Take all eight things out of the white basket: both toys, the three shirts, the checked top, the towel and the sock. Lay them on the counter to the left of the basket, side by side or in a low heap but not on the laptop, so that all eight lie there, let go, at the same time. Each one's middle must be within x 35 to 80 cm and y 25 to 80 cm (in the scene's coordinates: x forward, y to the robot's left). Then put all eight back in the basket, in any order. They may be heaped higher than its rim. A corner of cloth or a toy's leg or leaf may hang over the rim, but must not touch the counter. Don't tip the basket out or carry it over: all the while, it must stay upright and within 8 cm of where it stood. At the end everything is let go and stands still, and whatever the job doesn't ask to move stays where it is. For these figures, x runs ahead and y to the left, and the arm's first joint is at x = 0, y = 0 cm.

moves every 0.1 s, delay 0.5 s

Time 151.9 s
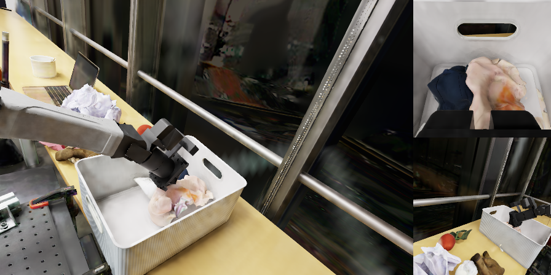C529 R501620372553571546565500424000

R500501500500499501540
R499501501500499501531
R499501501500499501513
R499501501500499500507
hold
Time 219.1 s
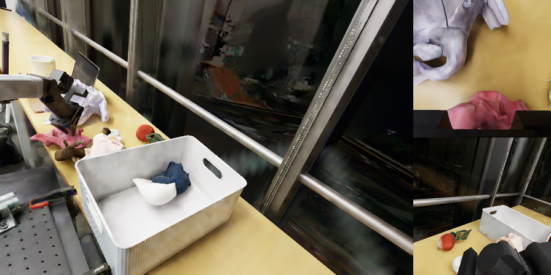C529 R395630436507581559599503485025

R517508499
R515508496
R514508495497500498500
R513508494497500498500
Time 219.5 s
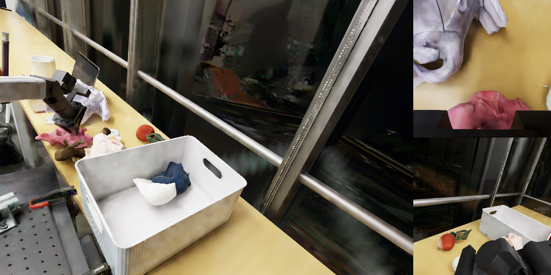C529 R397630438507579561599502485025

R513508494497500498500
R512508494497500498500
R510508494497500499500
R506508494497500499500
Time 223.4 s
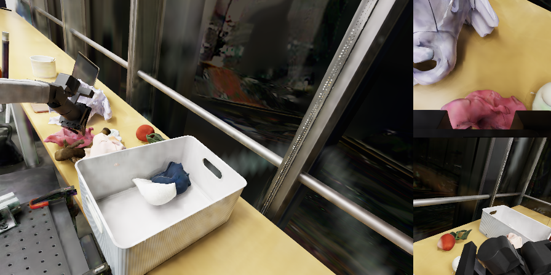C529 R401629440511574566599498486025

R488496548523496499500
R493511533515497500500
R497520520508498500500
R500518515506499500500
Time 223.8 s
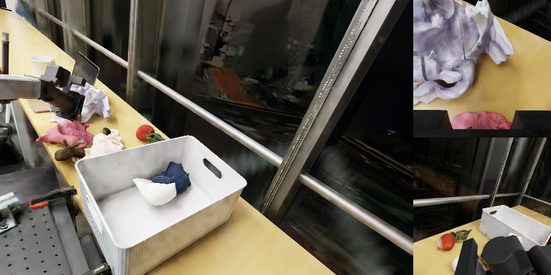C529 R394620450509561579599499490025

R501506512506499500500
R501503511506499500500
R500504510505499500500
R500508509504499500500
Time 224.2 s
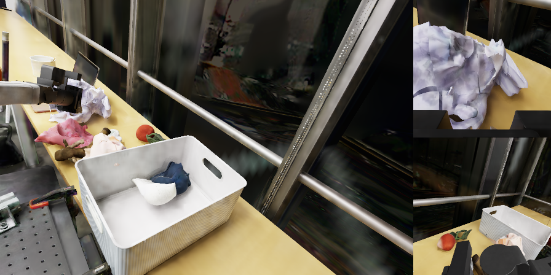C529 R390619461507544589600499493025

R500514508
R500515507
R500514506
R500509507
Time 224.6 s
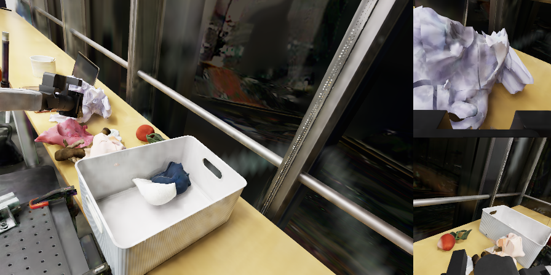C529 R390622463507542590600499493025

R500506508503499501500
R500506507503499501500
R500506506
R500505505
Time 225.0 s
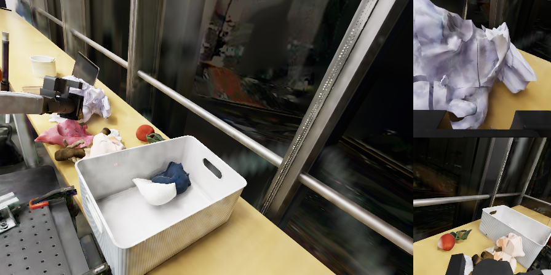C529 R390627463507543590600499493025

R500505505
R500505504
R500505504
R501505503
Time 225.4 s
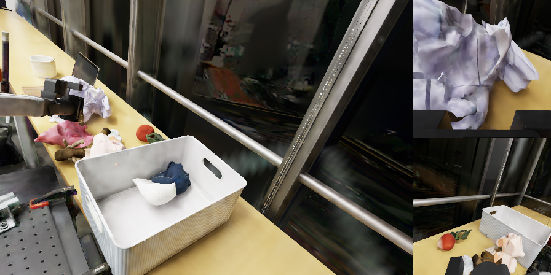C529 R390627464507541591600499493025

R501504502
R501501501
R501498501
R501498501
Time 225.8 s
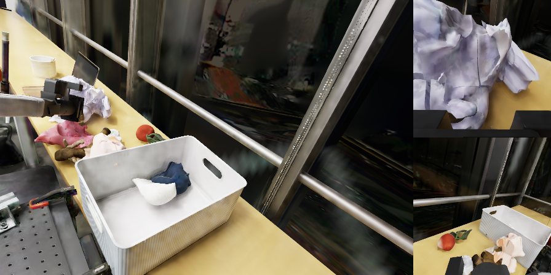C529 R390628465507540591600499493025

R501498501
hold
hold
hold
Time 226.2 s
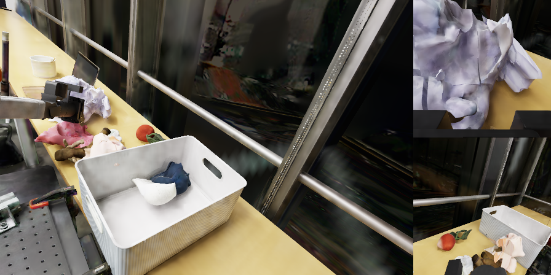C529 R390629465506540591600500493025

hold
R500506499
R500512499
R506512498
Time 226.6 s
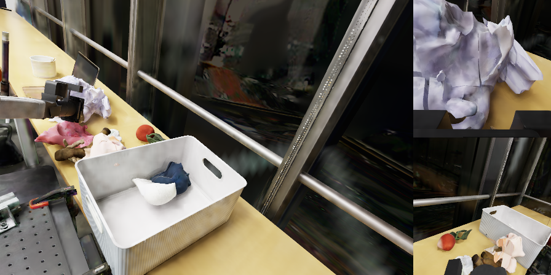C529 R390629466506540592600500494025

R513511497
R519510495498501500500
R526510494498502500500
R531510492497503499500
R533510491497504499500
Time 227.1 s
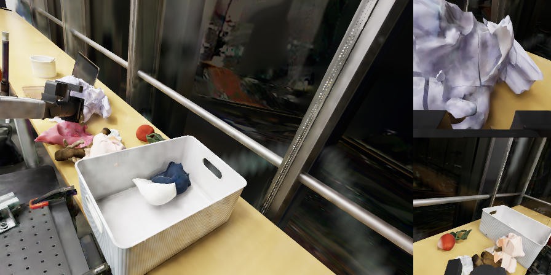C529 R389629466506539592600500494025

R524510492497503499500
R521510491497502499500
R518510490496502499500
R518510490496501499500
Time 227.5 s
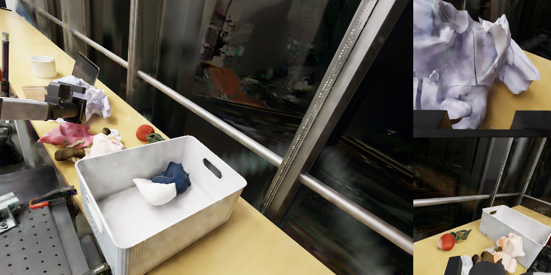C529 R394629466505539592600501494025

R517509490495502499500
R518509489495502498500
R519510489495502498500
R519510489495502498500
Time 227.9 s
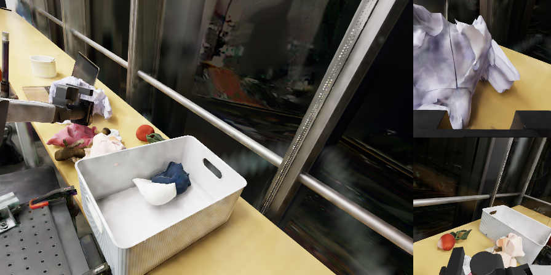C529 R399630466507538592600502492025

R520510488495503498500
R520510488495503498500
R517509488494502499500
R514509488494502499500
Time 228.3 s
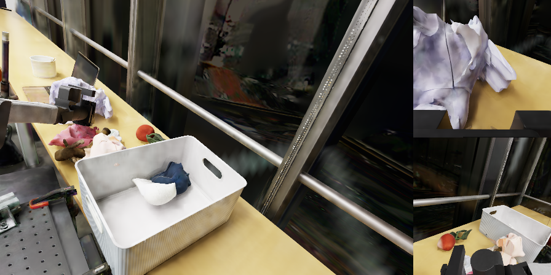C529 R401630465506538592600502492025

R513510488494502499500
R512510488494502498500
R512510489494502498500
R512509488494502498500
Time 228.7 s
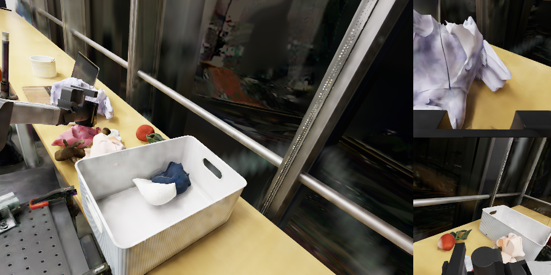C529 R403630465507537593600502492025

R511509489494503499500
R509508491495502499500
R506508494496502500500
R502507495496501500500
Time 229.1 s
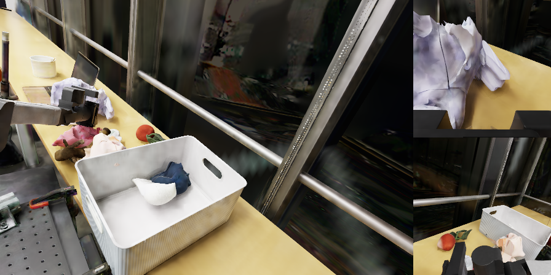C529 R404630465506537593600502492025

R500506497497501500500
R499506497
R499505498
R499504499
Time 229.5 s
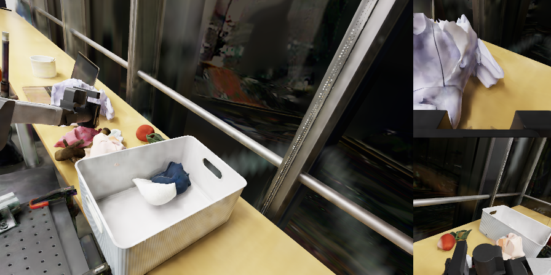C529 R406630464508539592600501491025

R498504499
R498503499
R498503500
R498503500
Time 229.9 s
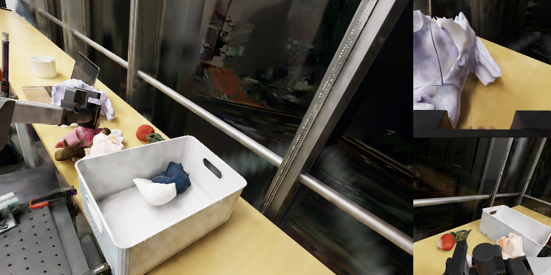C529 R407631463508540591600500491025

R498502500
R498502500
R498502500
R498503500
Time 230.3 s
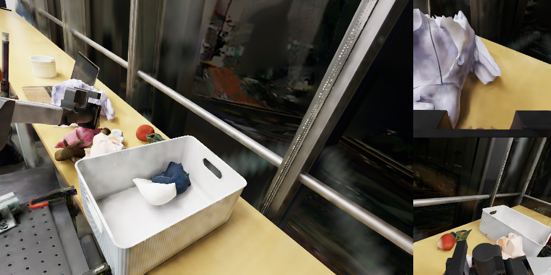C529 R407631463509541591600500490025

R498502500
R499502500
R499502500
R499502500
R499502500
R498489497
R498476493
R497458487498500500500
R495439484
R493419483503498500505
R495420494508498499505
R497425505512498499500
R495419504514497499500
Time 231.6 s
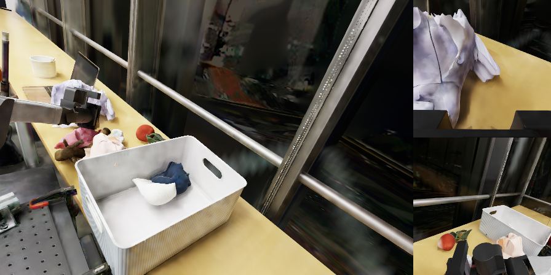C529 R407632459509546588599500489025

R490415493511495499505
R491419495512496499505
R492421505515496499500
R489414502516494499500
